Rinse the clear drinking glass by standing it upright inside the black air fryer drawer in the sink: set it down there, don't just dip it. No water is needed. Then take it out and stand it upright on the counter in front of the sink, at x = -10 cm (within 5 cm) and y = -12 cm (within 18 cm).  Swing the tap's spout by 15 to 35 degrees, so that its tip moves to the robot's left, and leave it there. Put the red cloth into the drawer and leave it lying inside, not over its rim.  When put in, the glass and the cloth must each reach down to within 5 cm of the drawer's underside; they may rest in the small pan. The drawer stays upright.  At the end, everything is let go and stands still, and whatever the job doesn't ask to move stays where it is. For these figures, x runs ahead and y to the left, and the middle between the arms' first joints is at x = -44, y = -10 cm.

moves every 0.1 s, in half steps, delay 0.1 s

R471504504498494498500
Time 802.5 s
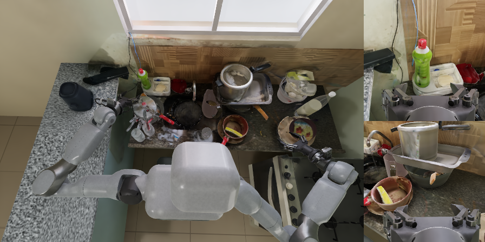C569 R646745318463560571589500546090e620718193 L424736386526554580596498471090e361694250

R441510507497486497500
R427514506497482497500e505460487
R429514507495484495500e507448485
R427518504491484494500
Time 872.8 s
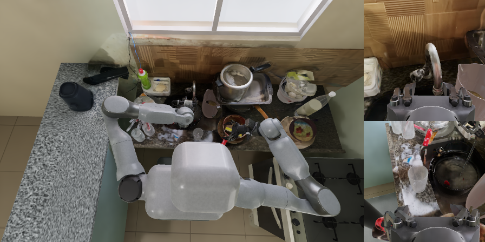C569 R561760329441579518529500596088e641699231 L514759391516562577598500480057e420675329

L451498508
L459498507
L466500505
L482500500
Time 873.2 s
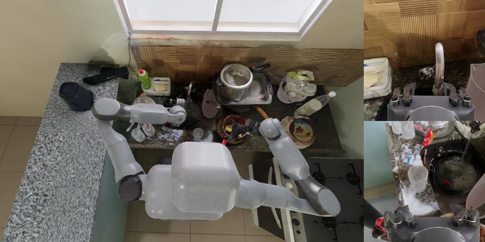C569 R561760329441579518529500596088e641699231 L505758393516562577598500480057e412674326

L485500501
L487500503
L483500504
L485500503
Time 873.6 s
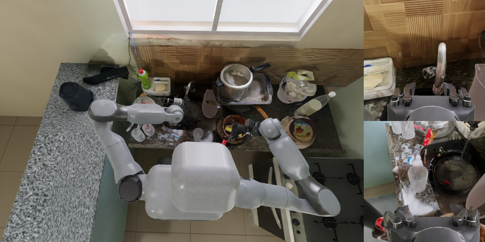C569 R561760329441579518529500596088e641699231 L501758393516562577598500480057e409673324

L487502503
L487502503
L487502501
L492500500
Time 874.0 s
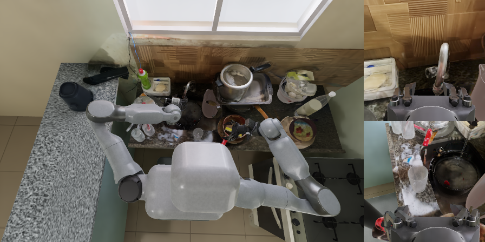C569 R561760329441579518529500596088e641699231 L498758394516562577598500480057e407673323

hold
hold
hold
L503488470
L504476444
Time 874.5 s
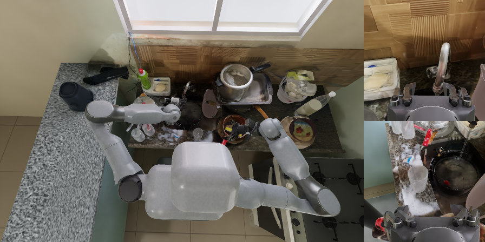C569 R561760329441579518529500596088e641699231 L498758394516562577598501480057e406673322

L507480450
L497480456
L483478455
L485478456
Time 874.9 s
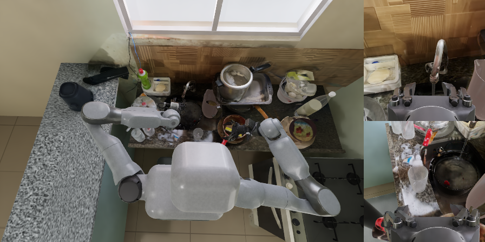C569 R561760329441579518529500596088e641699231 L497754384515562577598501480057e403670320

L496488472
L494490480
L488488481
L488488479
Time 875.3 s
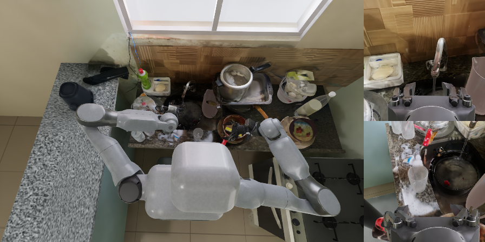C569 R561760329441579517529500596088e641699231 L494751379516562577598501480057e400669317

L492492482
L493494486
L492494488
L490494488
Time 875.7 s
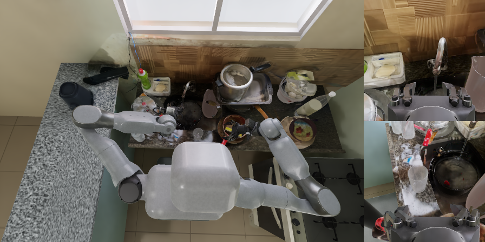C569 R561760329441579517529500596088e641699231 L493749376516562577598500479057e397668315

L490496488
L492496488
L497498493
hold
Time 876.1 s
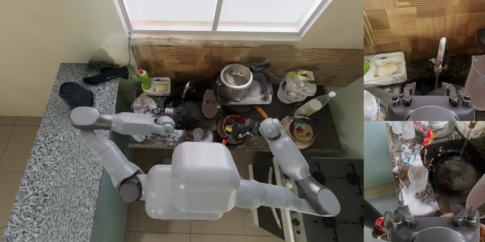C569 R561760329441579517529500596088e641699231 L491748373516562577598500479057e395667313

hold
hold
hold
hold
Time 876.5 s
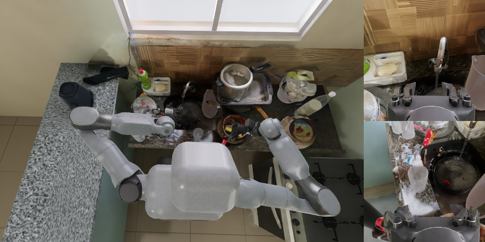C569 R561760329441579517529500596088e641699231 L491748373516562577598500480057e395667313

hold
hold
hold
hold
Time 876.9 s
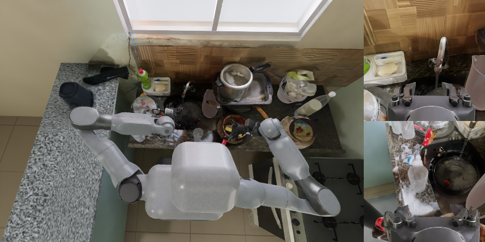C569 R561760329441579517529500596088e641699231 L491748373516562577598500480057e395667313

hold
hold
hold
hold
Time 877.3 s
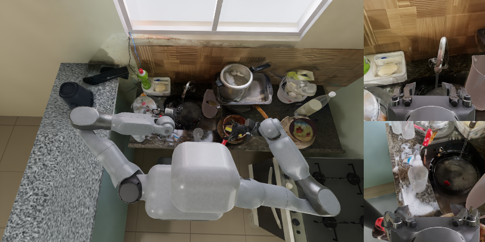C569 R561760329441579517529500596088e641699231 L491748373516562577598500480057e395667313

done
